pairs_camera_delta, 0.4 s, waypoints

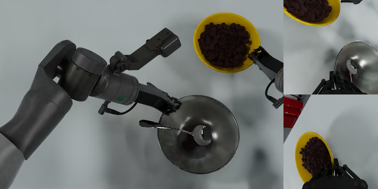R 246 -82 934, -25 -36 90, 65 62 43, 5. L 73 19 899, 69 20 69, 52 53 -67, 3. Camera 895, 0 -39 -92

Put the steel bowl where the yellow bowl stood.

R: position x=+0 y=+0 z=+0 rotation rx=+0.0 ry=+0.0 rz=-0.1 grip=-5 | L: position x=+2 y=-8 z=-18 rotation rx=-0.2 ry=+0.4 rz=-0.2 grip=-3
